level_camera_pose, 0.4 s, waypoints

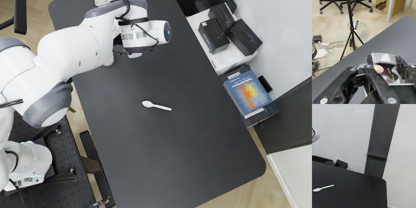R -228 883 586, -81 52 27, 32 2 95, 40. Camera 1103, 1 95 31, 100 -1 0
R443721396419552527532502595040

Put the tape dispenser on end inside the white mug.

R441731397418550529533500594000
